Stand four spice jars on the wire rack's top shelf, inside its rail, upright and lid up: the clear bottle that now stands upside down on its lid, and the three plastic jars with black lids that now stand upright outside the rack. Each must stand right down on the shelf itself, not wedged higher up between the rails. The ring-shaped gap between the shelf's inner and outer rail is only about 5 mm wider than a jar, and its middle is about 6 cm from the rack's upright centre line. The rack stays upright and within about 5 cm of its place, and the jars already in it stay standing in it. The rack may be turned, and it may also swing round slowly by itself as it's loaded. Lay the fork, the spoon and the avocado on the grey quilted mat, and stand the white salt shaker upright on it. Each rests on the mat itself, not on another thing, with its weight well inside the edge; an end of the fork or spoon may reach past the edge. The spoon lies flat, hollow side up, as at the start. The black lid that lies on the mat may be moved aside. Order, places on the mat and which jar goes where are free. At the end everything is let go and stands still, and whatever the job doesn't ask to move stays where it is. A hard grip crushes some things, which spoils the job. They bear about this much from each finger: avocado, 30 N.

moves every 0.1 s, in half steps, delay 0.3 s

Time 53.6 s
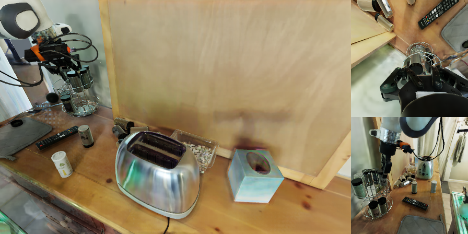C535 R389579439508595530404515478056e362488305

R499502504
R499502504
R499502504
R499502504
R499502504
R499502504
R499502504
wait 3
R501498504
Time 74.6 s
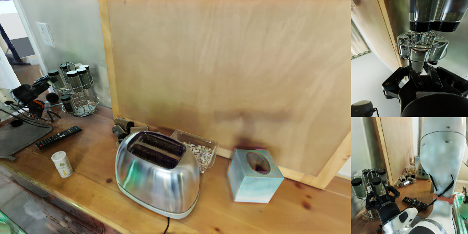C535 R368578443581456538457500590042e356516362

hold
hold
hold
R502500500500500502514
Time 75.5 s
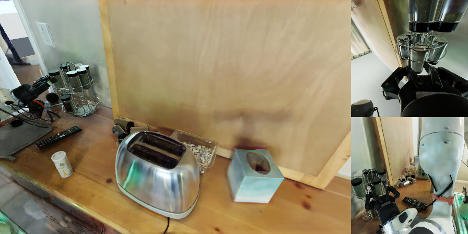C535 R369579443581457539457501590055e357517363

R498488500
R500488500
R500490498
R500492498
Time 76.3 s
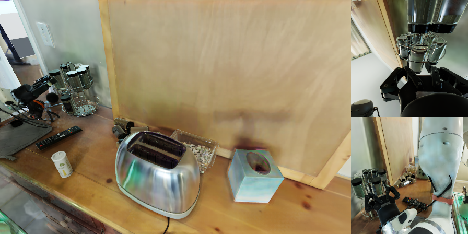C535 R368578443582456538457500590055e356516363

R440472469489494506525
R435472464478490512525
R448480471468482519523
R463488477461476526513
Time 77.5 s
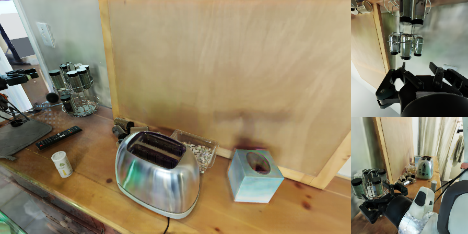C535 R350574443572501570430510571080e355493326

R492492476465472526500
R492494478465472528500
R489496482464472530500
R485498483464472530500
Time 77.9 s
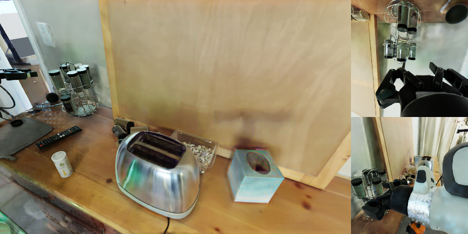C535 R348574442558524578419512557080e350489305

R478500486464472532500
R472504489464472532500
R468512498463468528500
R464520506462466522500
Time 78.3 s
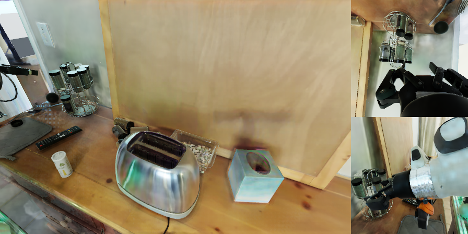C535 R347574442542546578410509543080e350489295

R465532516459464515500
R463546526458462509500
R460558540459460503500
R458562552460458499500
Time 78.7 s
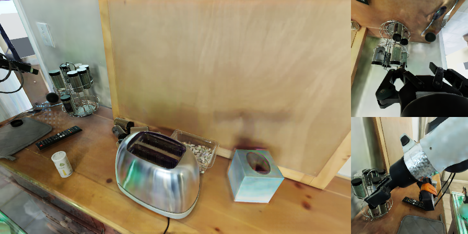C535 R345575442528562574405508529080e353489296

R459564562460458495500
R460564568461458493500
R461566570461458491500
R463566569461460489500
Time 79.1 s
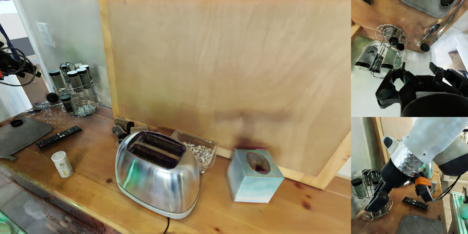C535 R341584447514577562401514505080e358488306

R465564569462460487500
R465564569460460487500
R465562569459460489500
R463562571459462489500
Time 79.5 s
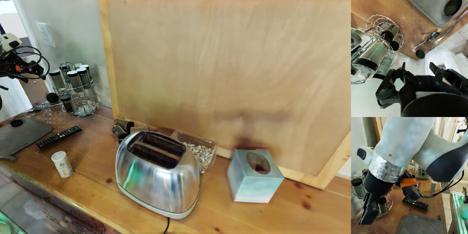C535 R338592454509586551403520484080e360490318

R461562570461462491500
R460562568461462491500
R464548555470472495500
R467542551474476497500
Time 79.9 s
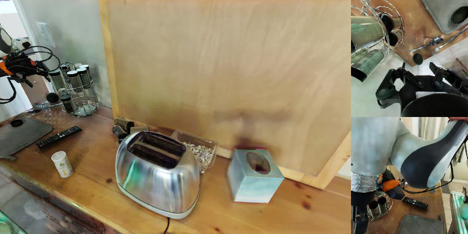C535 R335600461509593535411523462080e360494332

R470538543476480498500
R471534538476480498500
R471530536478482498500
R475522528484488501500
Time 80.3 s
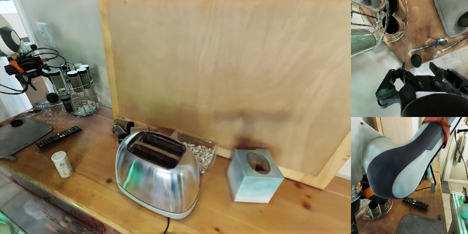C535 R333607467510597523419521445080e360501345

R477520524487492502500
R478518520488492500500
R478518519488490500500
R476518520486490500500
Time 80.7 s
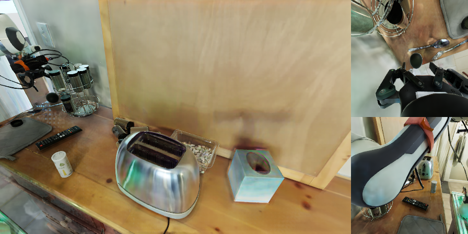C535 R331610471510598517423518439080e360505352

R476520520486490500500
R478518520488492500500
R481516517492494501500
R483512513494498501500
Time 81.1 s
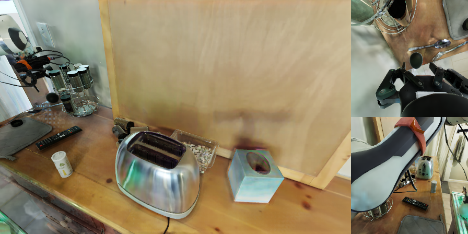C535 R331611472511599512427516434080e359508355

R484508507
R485506505
R485504505
R485506503
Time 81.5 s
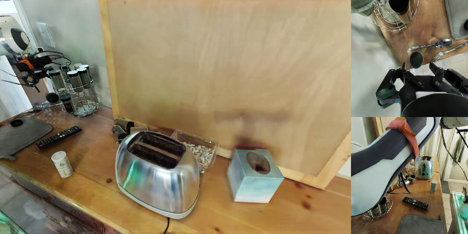C535 R330612473511599511427515433080e359510357

R487506504
R491506505
R495504503
hold
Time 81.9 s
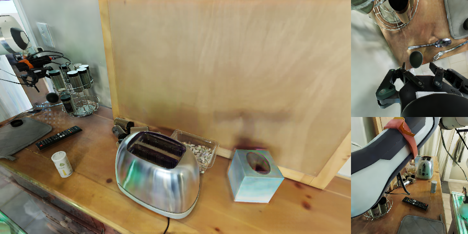C535 R329613473511599510428515433080e359511358

hold
hold
R502498498
R503498496
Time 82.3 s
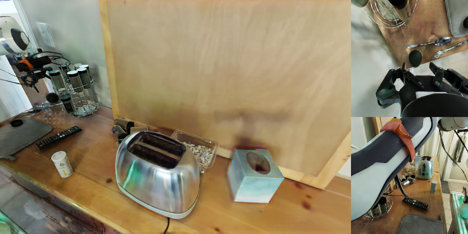C535 R328613474510599509427514433080e358512359

hold
hold
R501498496
R501498496
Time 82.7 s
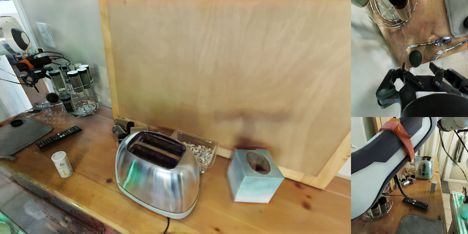C535 R328613474510599509427514433080e358512359

R501498496
R503498496
R503498496
R503498496
R501498496
hold
hold
hold
R501502496
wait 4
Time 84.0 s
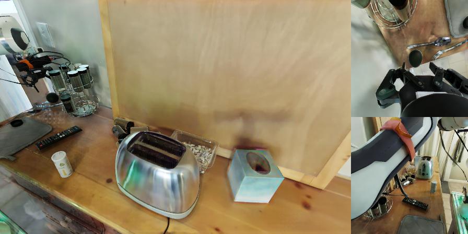C535 R328613474510599509427514433080e358512359

hold
R502516502
R503534505
R505550507502498500500
R504558513
R503552517
R502548521
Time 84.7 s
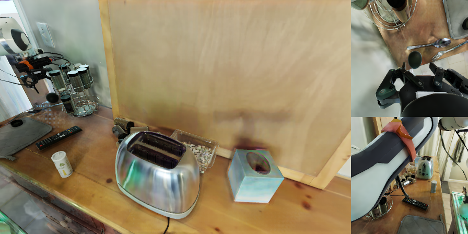C535 R329615472511599508428513432080e358512359

R502542523
R504538523
R504534523
R504530523
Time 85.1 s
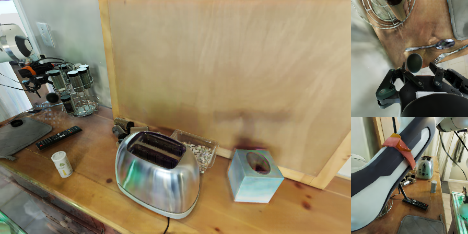C535 R329622472510599507428512432080e358513360

R504528523506498499500
R504528521506498499500
R506530521
R506528521
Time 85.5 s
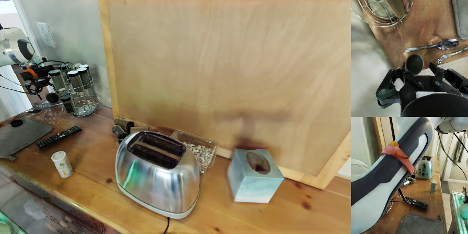C535 R329625472509599507428512432080e359515361

R504524521
R504518521
R504514521
R504512521
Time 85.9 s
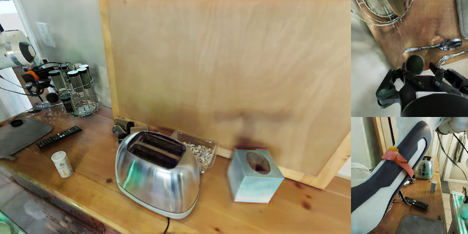C535 R329627472509599508428512432080e359515362

R504512521505500497479
R501512516504500499479
R498508514502502500482
R494504511502502500492
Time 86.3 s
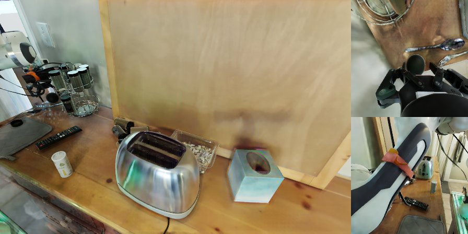C535 R330628473510599509429514431072e359516363

R495500507
R495500507
R495500505
R495500505
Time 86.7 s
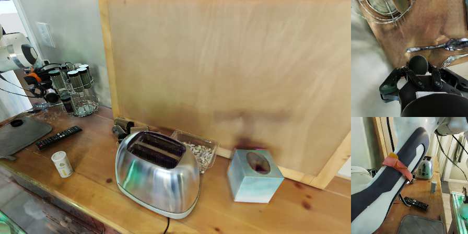C535 R330629474511599510429515432060e359516363

R497500504
hold
hold
hold
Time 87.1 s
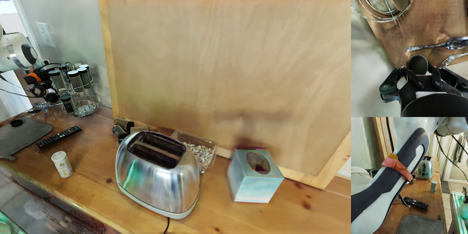C535 R330629475510599510428515432060e359517363

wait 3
R500500498498500500506
R500500498498500500506
R500500498498500500505
R503498496
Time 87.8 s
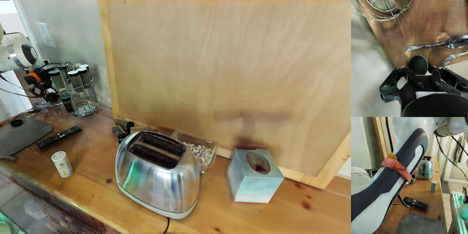C535 R330629475510599510428515432063e359517364

R503496496
R501494496
R500496498
R500496498
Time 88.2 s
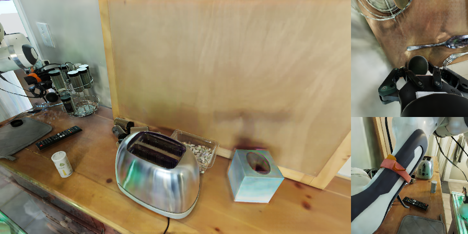C535 R330629475510599510428514432066e359517364

hold
hold
R500498498500500500495
R500498498500500500495
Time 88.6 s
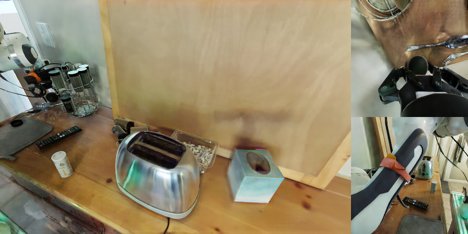C535 R330629475510599510428514432066e359517364

hold
hold
hold
hold
hold
